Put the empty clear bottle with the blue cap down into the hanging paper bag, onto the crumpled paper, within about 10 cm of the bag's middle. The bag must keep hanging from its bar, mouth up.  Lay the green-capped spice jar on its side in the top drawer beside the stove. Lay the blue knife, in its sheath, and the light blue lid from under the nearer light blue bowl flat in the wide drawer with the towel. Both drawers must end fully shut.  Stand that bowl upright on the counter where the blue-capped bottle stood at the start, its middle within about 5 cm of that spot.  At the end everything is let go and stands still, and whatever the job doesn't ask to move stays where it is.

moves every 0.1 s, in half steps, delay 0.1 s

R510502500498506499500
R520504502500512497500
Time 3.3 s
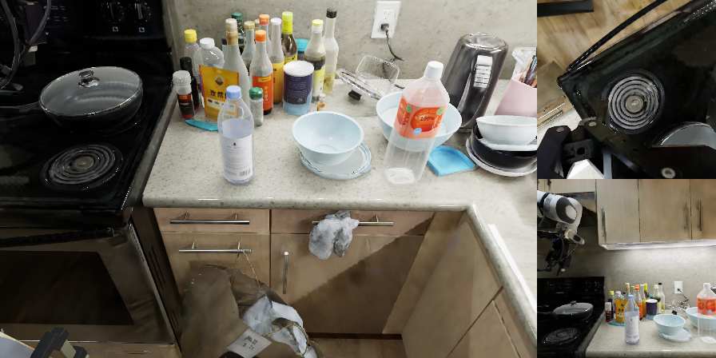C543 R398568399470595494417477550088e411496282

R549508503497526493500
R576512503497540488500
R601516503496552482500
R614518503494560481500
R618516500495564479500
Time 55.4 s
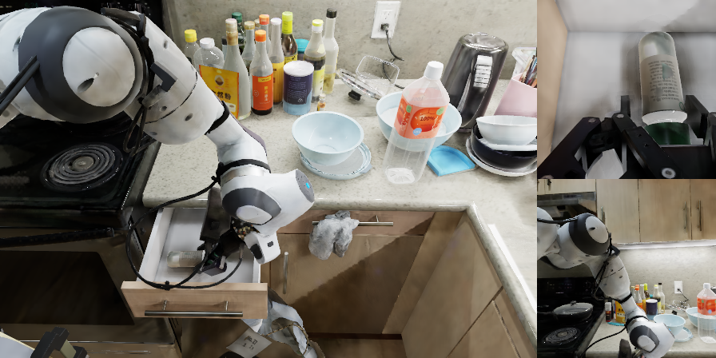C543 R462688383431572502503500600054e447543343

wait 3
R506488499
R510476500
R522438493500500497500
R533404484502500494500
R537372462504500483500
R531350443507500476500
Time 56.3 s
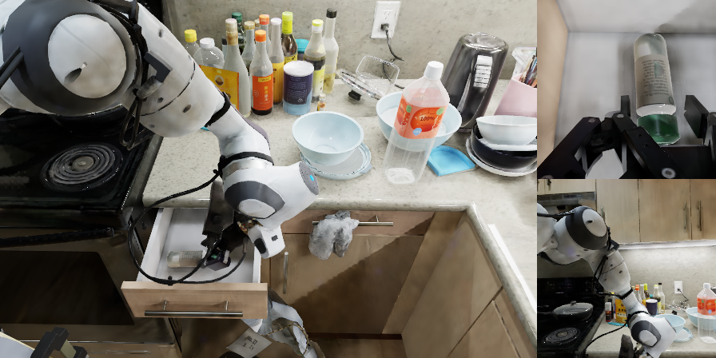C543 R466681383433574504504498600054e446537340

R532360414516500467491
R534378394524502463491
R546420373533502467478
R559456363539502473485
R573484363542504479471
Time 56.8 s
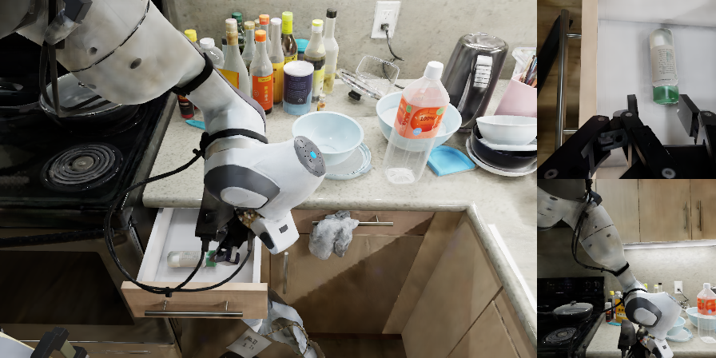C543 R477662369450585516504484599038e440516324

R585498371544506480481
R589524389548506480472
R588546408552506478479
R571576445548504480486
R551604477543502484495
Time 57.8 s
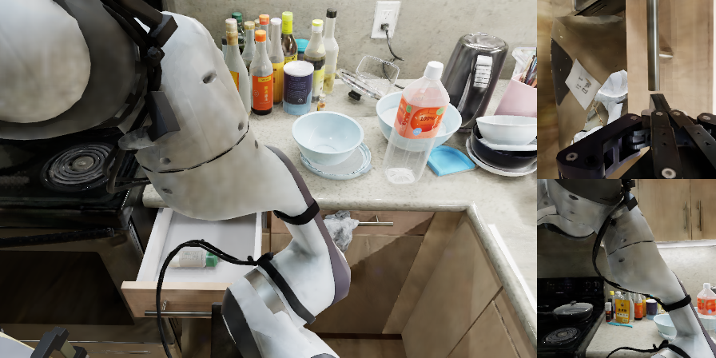C543 R494682345471573562504436577000e462525318

R531524564517498497500
R529510560515498496500
R526506556513500495500
R525504562515500496500
R524504576518502496500
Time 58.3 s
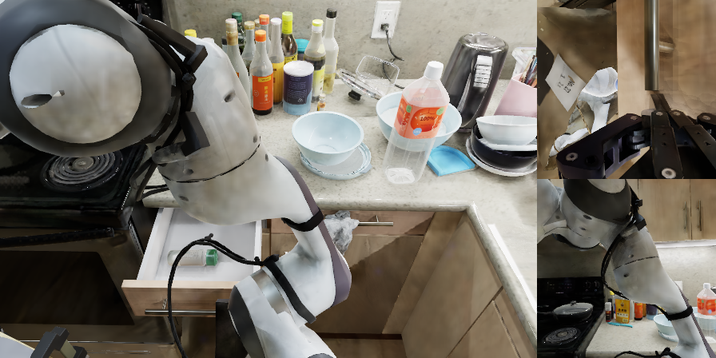C543 R495685353472570566503432573000e465531321

R526504605525502496500
R527502627531504495500
R527502652536504494500
R528500667539504493500
R528500675542504493500
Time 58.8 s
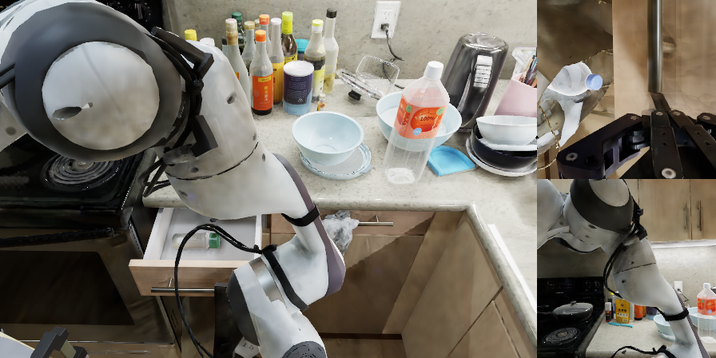C543 R495686368477563574503424565000e465534323

R528498677543504494500
R529498676543504494500
R528498670543504494500
R529500646533502494500
R527500620525500496500
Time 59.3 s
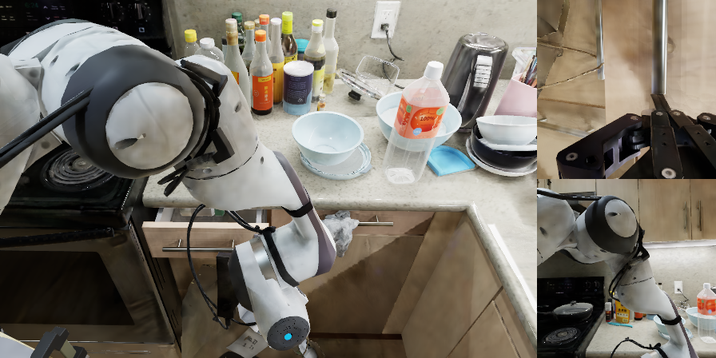C543 R496685395481547586502413549000e467542328

R526502595517500497500
R524502576511500498500
R522504562508500499500
R520506554
R518508547
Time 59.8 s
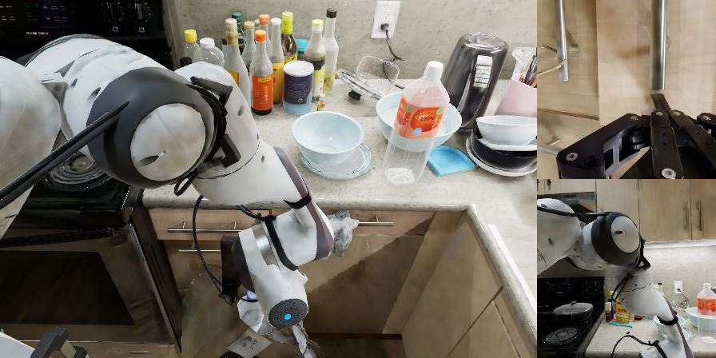C543 R497684408482541589501409542000e468547330

R517508544
R517508542
R517508539
R518508537
R518508537
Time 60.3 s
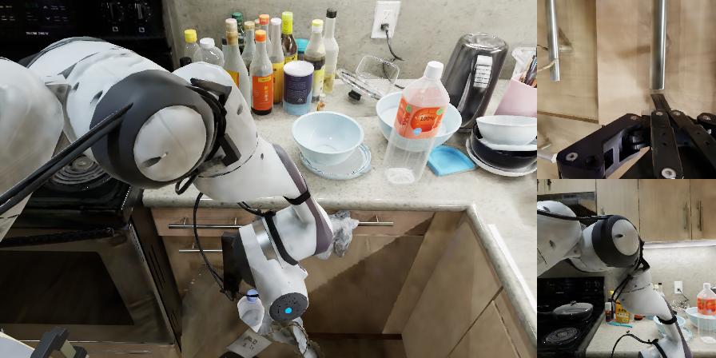C543 R497684410481541589501409542000e467548331

R517508534
R517508532
R515510530
R516510529
R513508527
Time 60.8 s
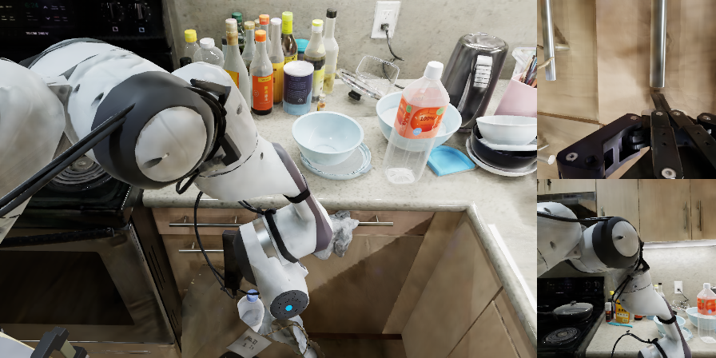C543 R498684412482540590501409541000e467549332

R510506520
R506504512
R500500500
R500500500
hold
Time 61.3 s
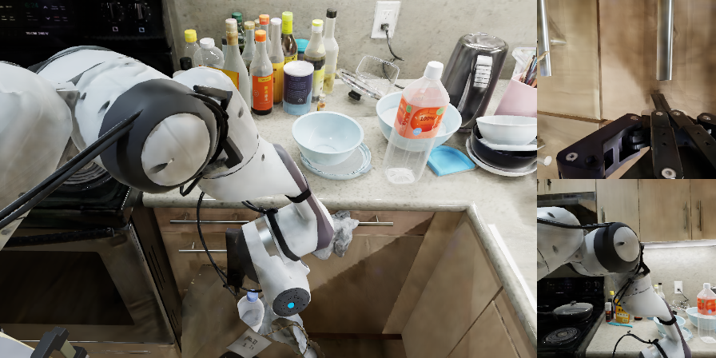C543 R499686414482540590502409541000e468551332

hold
R499496487
R497492476
R499484440
R497476404
R513464372503504500514
R527452349505506496500
R561444369509514494507
R588444398511518491500
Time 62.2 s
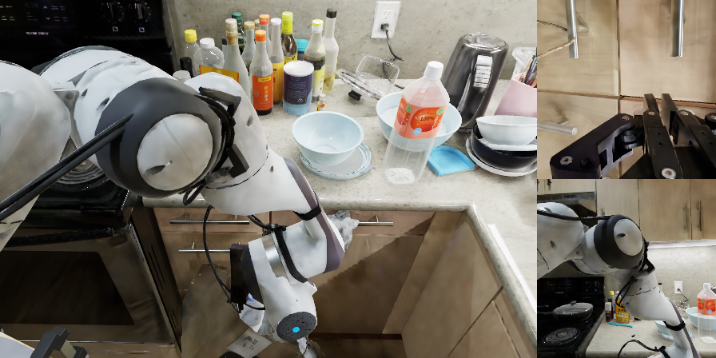C543 R505686401486540590503409541012e470549329

R606448428514522488504
R614456447514524488508
R622462460515526486512
R627470463515526486505
R630480465513526485512
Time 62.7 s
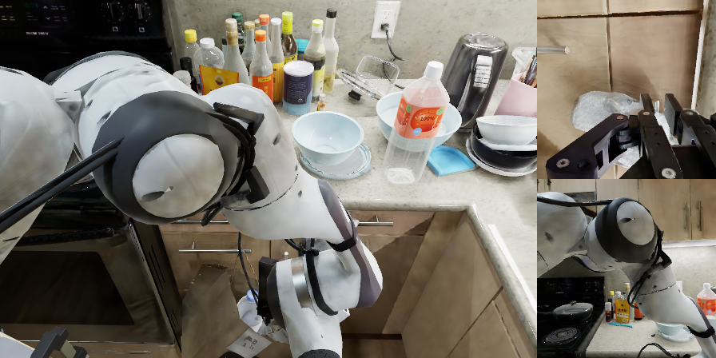C543 R528679391504535594504406534020e476548321

R635488466513526485507
R631500485512522487509
R629508506511518488500
R610520529506510492500
R592530546502506497500
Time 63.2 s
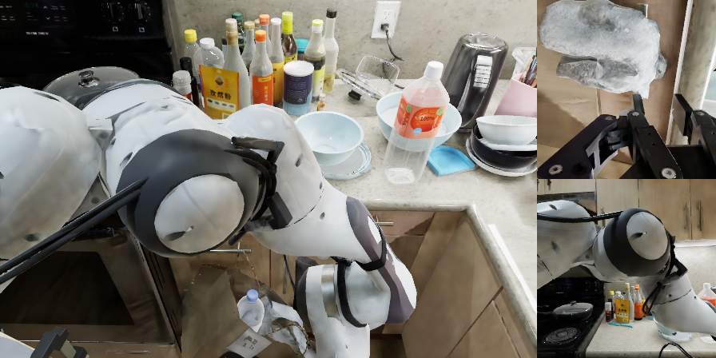C543 R554676390522526594502404527033e480554318

R571532548
R557532543
R541528529
R530522517
R519516501
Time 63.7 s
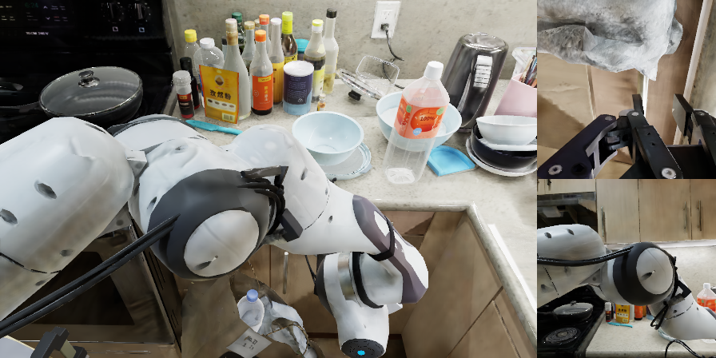C543 R565679400523525594501403525034e482566320

R513512492
R508508486
R504506483
R503506482
R503506482
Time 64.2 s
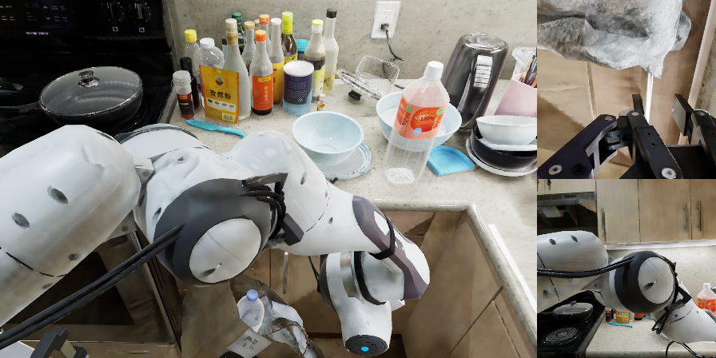C543 R567680402523525594501403525034e482569321

R502504484
R500502486
R498500489
R496500492
R493500495
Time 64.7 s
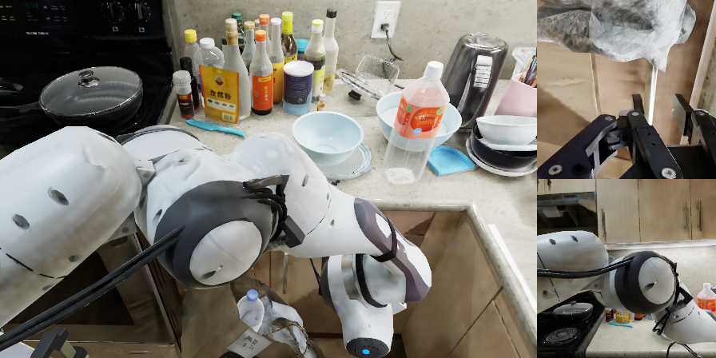C543 R568681400524526594502403526034e483569320

R493498500
R493498500
R494496501
R494496501
R496494502
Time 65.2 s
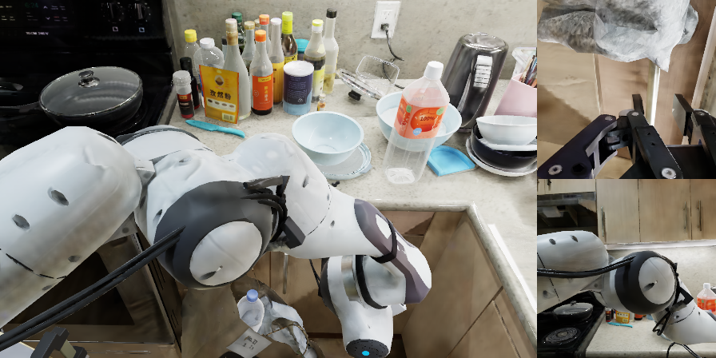C543 R568681400524526593502404526034e483569320

R497494500
R497494500
R497494500
R497494500
R497496500
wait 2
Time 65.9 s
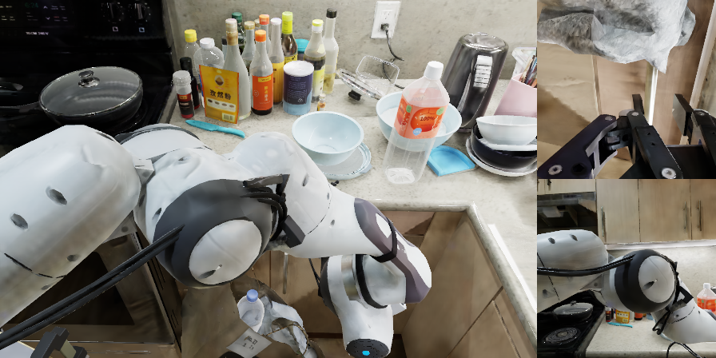C543 R567681400524526594501404526034e483568320

hold
Re500502500
Re500504500
R502502501e500504500
Re500504500
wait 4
R503504512
R507508525
R513514544
R520520561
R523528558
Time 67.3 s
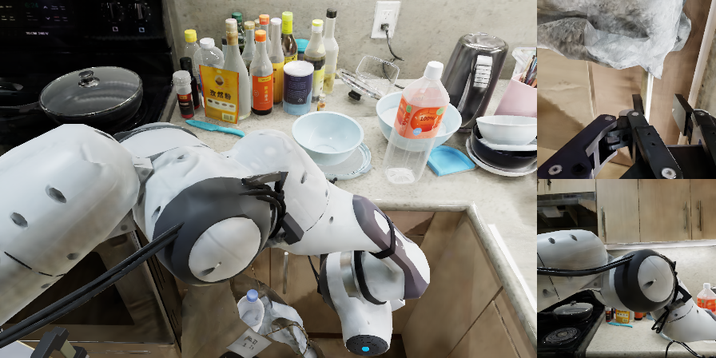C543 R567680404523525594500403526034e482569321

R524530549
R524528532
R523524519
R523520512500506503500
R521518508500506503500
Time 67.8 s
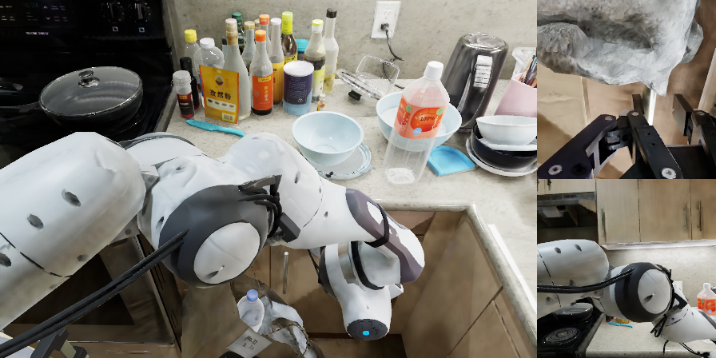C543 R567682409522526594499404526034e481573323

R520516507500506503467
R518516506500506503467
R518516506500506503469
R517510507502506504478
R517500510503504502488
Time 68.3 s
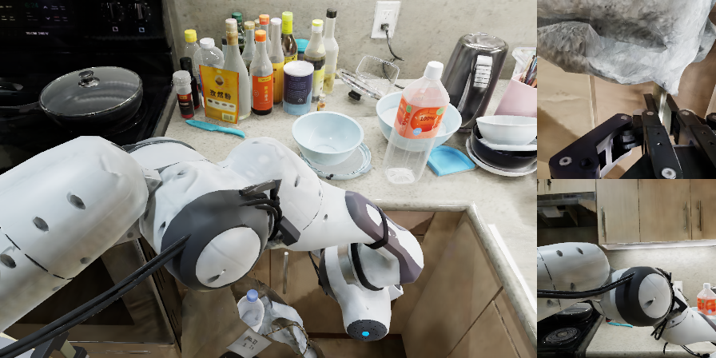C543 R568684409522527594500404527013e481575323

R517502510503504502487
R517502510503504502487
R517502510
R517502510
R517502510
R517502510
R518500496
R517500480
R515502452494504501490
R514502422487504501490
R514502419487504501490
R513502392477504501490
R513502372467506501490
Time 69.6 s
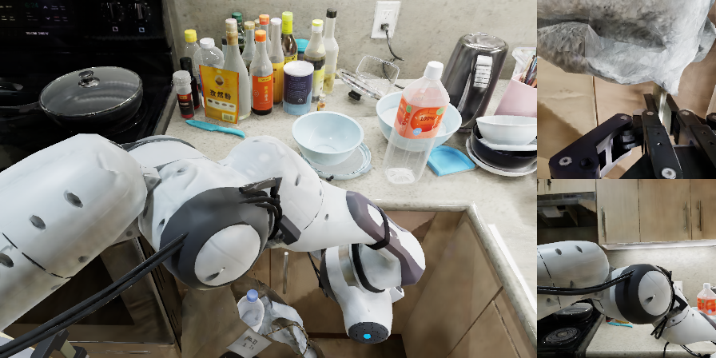C543 R567684407521528594500404529013e481573323

R513502369466506503490
R512504359460508501490
R511504353457508501490
R512504363458508500490
R511504361457508499490
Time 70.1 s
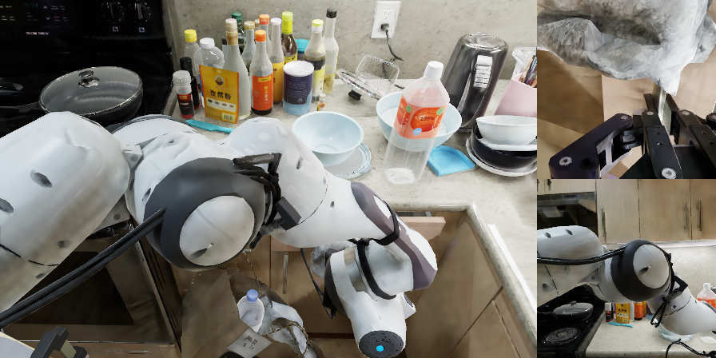C543 R567684392520542589500410543013e481564322

R512504356456508500490
R510504365458508500490
R511504361457508499490
R510504355455508497490
R510502365460508498490
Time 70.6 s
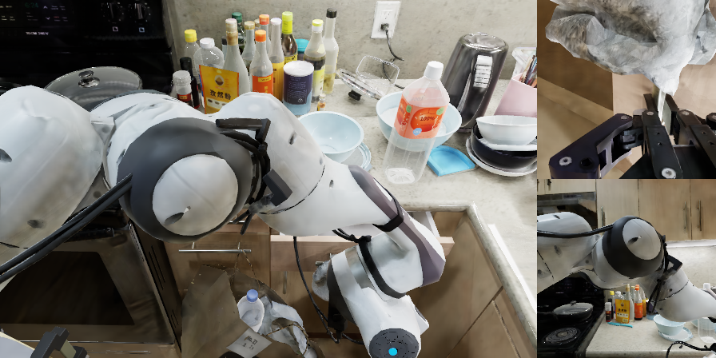C543 R567684376520559579500420560013e478556322

R510502359457508499490
R509502354455508497490
R509502364458508497490
R510502359461508497490
R507502355464506499490
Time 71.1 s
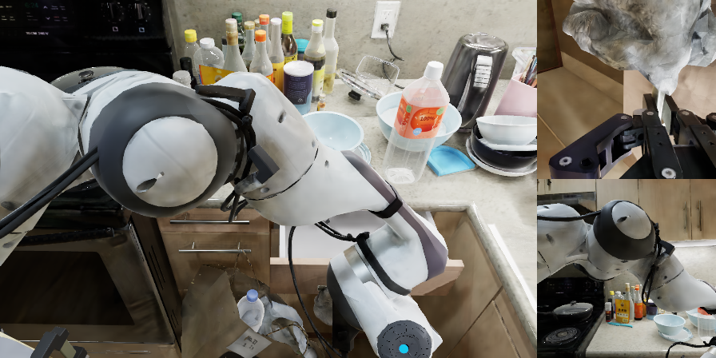C543 R567684360520573566501433574013e476550323

R508502358471506499490
R507504363477506498490
R508502368482506497514
R508502375488504496512
R508502385491504496512
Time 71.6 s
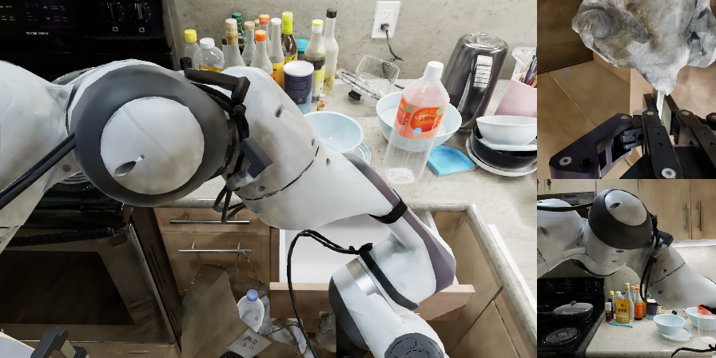C543 R567684344521579557502441581016e475546322

R502502398494502498500
R492482401494500498500
R484462398494500498500
R475426411492498501500
R465394428489498505500
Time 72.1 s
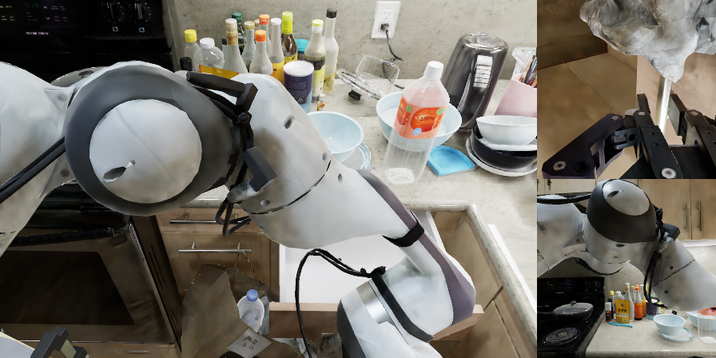C543 R568683331522581554503444583025e476544318

R457370481483496510500
R450358536478494514500
R446366569473494513500
R447380578471494513500
R450408560475496511500
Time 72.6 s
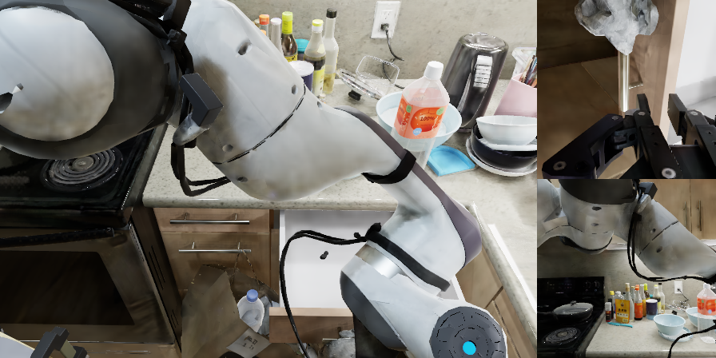C543 R566661331516588545502455589025e467530318

R457428536479498512500
R466452510486502510500
R473468493490502507500
R476482485494502505500
R476490483497500505500
